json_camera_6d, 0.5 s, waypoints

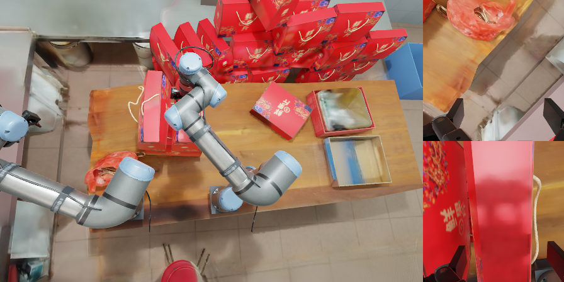R -111 -180 1039, -14 25 96, 99 5 13, 88. L -719 -31 887, -14 25 96, -71 65 -27, 88. Camera 1515, 13 -25 -96
{"right": {"position": [-0.111, -0.180, 1.039], "rotation": [0.020, -0.967, 0.254, 0.991, 0.053, 0.126], "gripper": 0.088}, "left": {"position": [-0.719, -0.031, 0.887], "rotation": [0.692, 0.716, -0.089, -0.709, 0.652, -0.270], "gripper": 0.088}}

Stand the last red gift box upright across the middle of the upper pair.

{"right": {"position": [-0.062, -0.198, 1.037], "rotation": [0.020, -0.967, 0.254, 0.991, 0.053, 0.126], "gripper": 0.088}, "left": {"position": [-0.720, -0.031, 0.887], "rotation": [0.693, 0.715, -0.088, -0.708, 0.653, -0.270], "gripper": 0.088}}
